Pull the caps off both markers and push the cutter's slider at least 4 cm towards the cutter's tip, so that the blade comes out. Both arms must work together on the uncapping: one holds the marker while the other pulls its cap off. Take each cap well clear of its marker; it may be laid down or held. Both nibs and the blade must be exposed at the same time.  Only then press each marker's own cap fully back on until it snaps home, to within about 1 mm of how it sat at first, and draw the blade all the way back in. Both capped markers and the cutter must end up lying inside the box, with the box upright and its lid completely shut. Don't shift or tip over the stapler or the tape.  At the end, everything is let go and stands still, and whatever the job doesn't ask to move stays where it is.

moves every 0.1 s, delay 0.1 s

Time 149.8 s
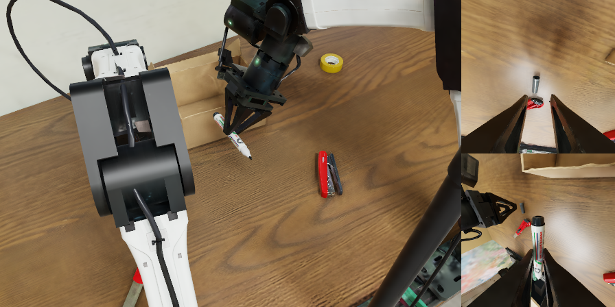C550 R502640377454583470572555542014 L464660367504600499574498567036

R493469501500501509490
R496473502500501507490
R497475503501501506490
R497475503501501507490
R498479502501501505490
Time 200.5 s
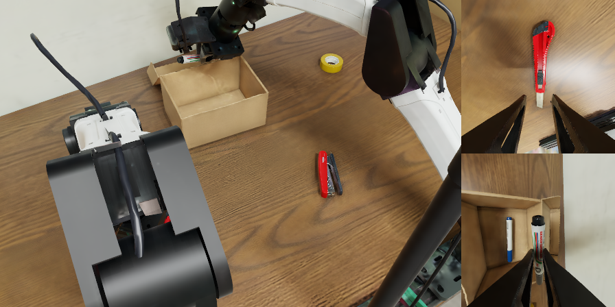C550 R485636429453582533466449579014 L466657328504600497596496474040

R499497501
R499497501
R499498501
hold
hold
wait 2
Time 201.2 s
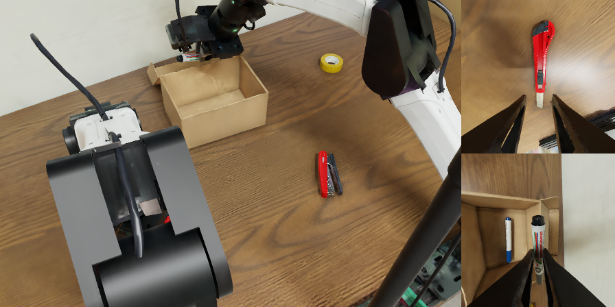C550 R485635430453582533466449579014 L466657328504600497596496474040

hold
hold
R501515500498499497490 L500505499500499500460
R502530501496499495490 L500509499500499500460
R504540500494498494490 L501512497499498500486
R504544498493499493490 L501518497
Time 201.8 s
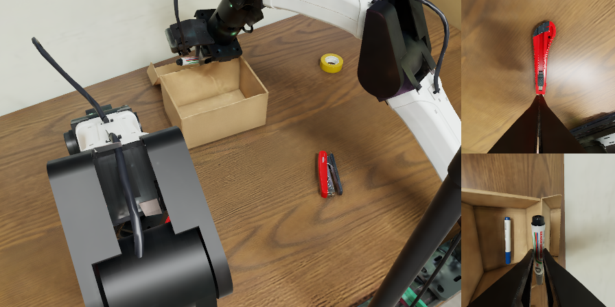C550 R485642431455584531464451580014 L466659328503600498597497474000

R503538497494499494490 L501522497
R501528496495499496490 L501522496497498499500
R501522496496499496490 L502521496496499498500
R500517496497499497490 L502520496496499498500
R500516496497499498490 L502518496496499498500
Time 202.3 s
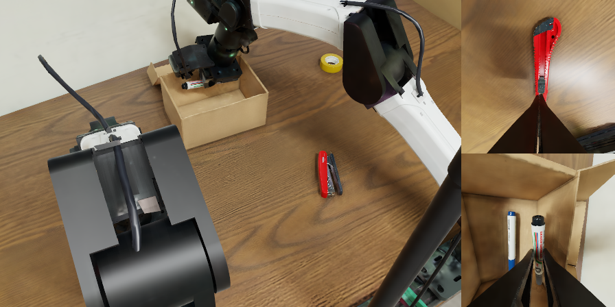C550 R486655431461588526461459582014 L466664328502600500597498476000

R501514496497499498490 L502515496496499498500
R500512496 L502513496497499498500
R500510497 L501512496497499499500
R500510497 L502512496497500499500
R500511497 L502511496496500499500
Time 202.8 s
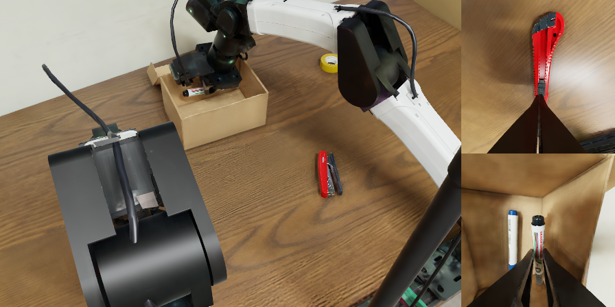C550 R485658431462589525460460582014 L466667328502600501597498476000

R502515495 L501510496496500498500
R504518493497499498490 L501510496496499498500
R504516493497499498490 L501508497497500498500
R504513493497500498490 L502508497497500499500
R503511493497500498490 L501507497497500499500
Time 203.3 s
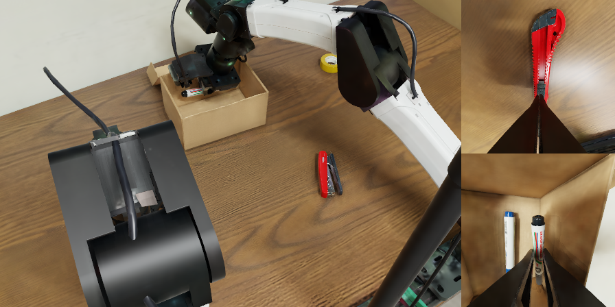C550 R485660432461588526460459582014 L466668328503600499597497476000

R504511493497500498490 L501506497
R504511493497500498490 L501504499
R504511493497500498490
R502508494
R500504496
